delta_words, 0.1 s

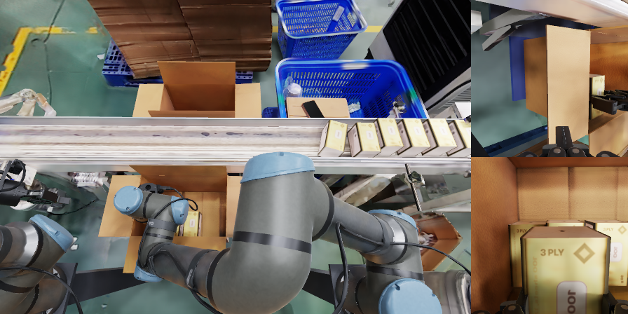R -293 924 139, 0 100 0, 100 0 0, 62. L -576 774 176, 67 74 0, 74 -67 0, 0. Camera 802, 0 92 40, 100 0 0

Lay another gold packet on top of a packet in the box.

R left 3 down 50 near 3 tipaway 0 close 18 L right 0 close 1
